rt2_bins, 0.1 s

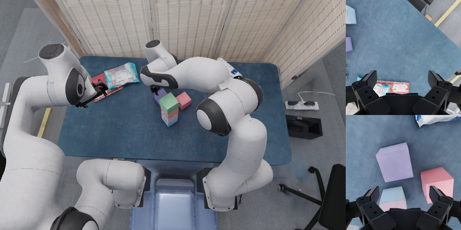R 486 69 137, -20 -13 -97, 43 -90 3, 85. L 311 360 365, 1 0 -100, -61 79 0, 85. Camera -39 12 1123, 36 0 -93, 3 -100 0

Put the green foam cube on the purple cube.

0 125 121 138 127 125 115 0 128 128 128 128 128 128 0
